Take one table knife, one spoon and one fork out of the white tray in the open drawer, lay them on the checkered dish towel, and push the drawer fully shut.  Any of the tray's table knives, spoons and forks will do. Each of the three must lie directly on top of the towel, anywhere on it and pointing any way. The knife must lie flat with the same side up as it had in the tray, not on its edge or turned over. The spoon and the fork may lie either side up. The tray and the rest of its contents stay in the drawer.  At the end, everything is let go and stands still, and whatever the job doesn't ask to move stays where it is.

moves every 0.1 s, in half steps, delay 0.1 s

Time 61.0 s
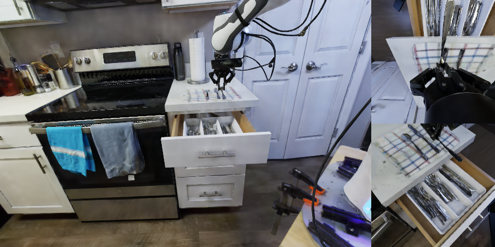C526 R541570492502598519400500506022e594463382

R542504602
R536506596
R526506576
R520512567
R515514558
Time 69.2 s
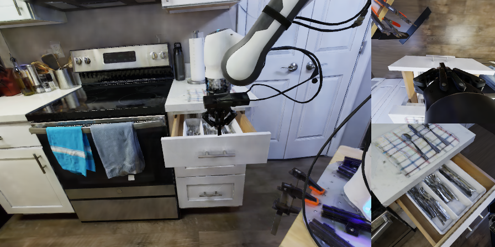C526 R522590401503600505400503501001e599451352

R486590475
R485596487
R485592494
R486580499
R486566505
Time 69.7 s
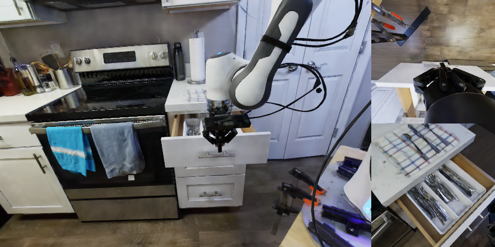C526 R522605396502600505400502501001e591454358

R484548508
R480538510
R479528512
R479524512
R480522510
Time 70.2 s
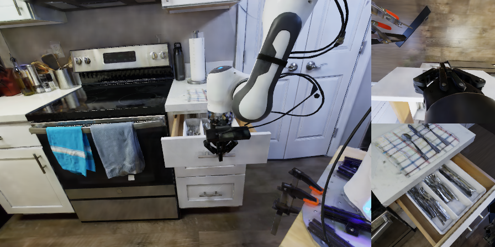C526 R523614395502600505400502501001e585459364

R480522510
R480520510
R482520511
R482514511
R482510511
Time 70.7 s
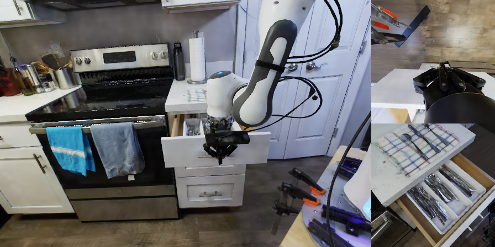C526 R523618395502600505400502501001e583461365

R482504511
R482502511
R482500511
R483500510
R487500508
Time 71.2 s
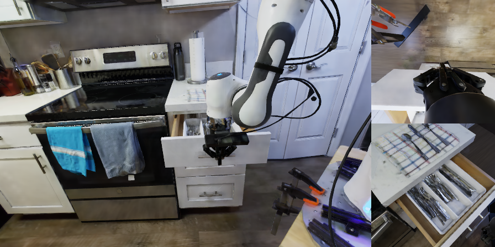C526 R522619396502600505400501502001e582461366

R491502506
R496502502
hold
hold
hold
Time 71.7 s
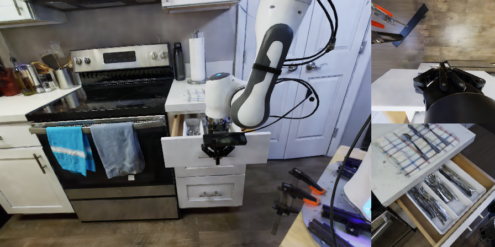C526 R520619397500600505400500502001e581462366

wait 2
R500498510
R501498518
R503498527
R504498532
R505500541
R506502546
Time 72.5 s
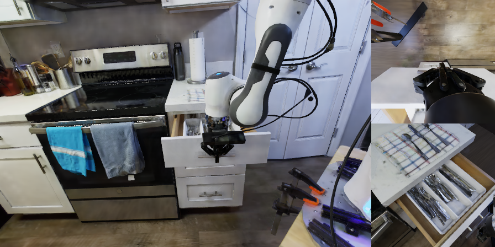C526 R520619400500600506400500504001e581462367

R507502562
R508502578
R508502598500498497500
R510502609502498497500
R508502588
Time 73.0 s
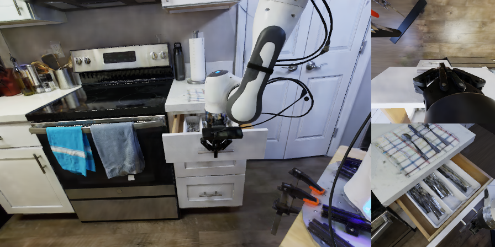C526 R520619410499600507400499503001e581464371

R508502588504498495500
R508502588505496496500
R507502575504496495500
R509502583506496495500
R507502592508496496500
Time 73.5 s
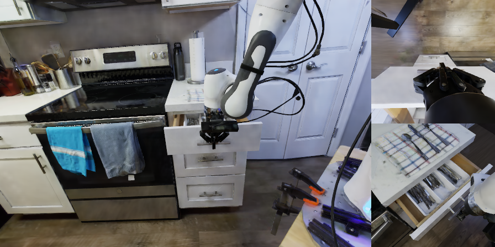C526 R520619424499599511400498504001e580466375

R509502583506496495500
R508502590508496496500
R508502595508496496500
R507502582506496495500
R506502586508496496500
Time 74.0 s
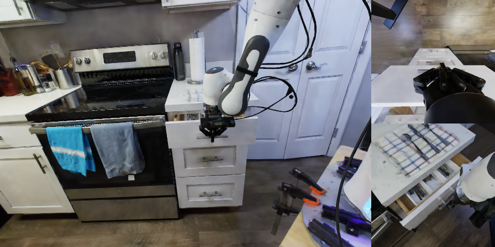C526 R521619440500598518400499504001e579470379

R506502586508496496500
R507504579505496496500
R506504574502496497500
R506504564502494497500
R505506554501496496500
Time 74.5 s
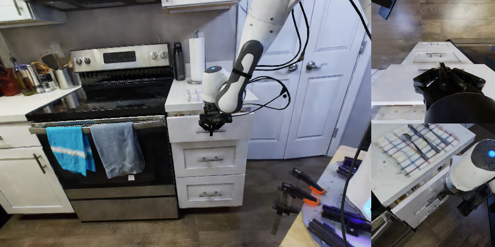C526 R521618454500597524400499504001e577473382

R507506542498496496500
R505504534498496496500
R507504528498496496500
R507502525496496495500
R507502518496496495500
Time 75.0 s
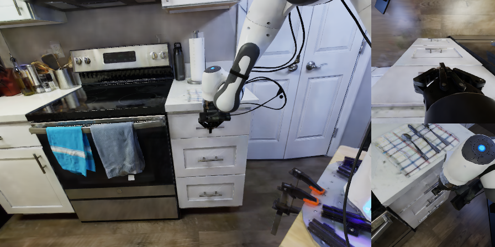C526 R521619461500597526400499504001e577476385

R507502518495496496500
R507502515495496496500
R508504513495498496500
R506504512495498496500
R507504508495498496500
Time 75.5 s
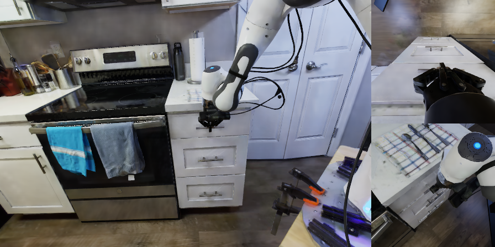C526 R521619464500596526400499503001e577477386

R505502506495498496500
R505500506
R505500506
R505500506
R505500506
R505498506
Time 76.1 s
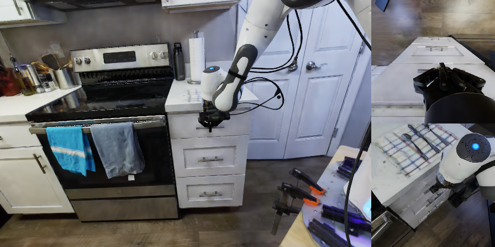C526 R522619464501597526400500503001e577477386

R504498505
R504498505
R504498505
R502498507
R502498507
